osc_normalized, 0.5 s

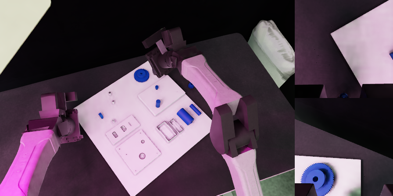R 612 -192 32, 61 27 -75, 40 -91 0, 31. L 445 167 26, 41 -6 -91, -16 -99 0, 11. Camera 144 8 757, 45 -15 -88, -31 -95 0

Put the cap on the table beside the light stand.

[-0.001, 0.005, 0.002, 0.000, 0.000, 0.000, 0.17, -0.003, 0.001, 0.000, 0.000, 0.000, 0.000, 1.00]
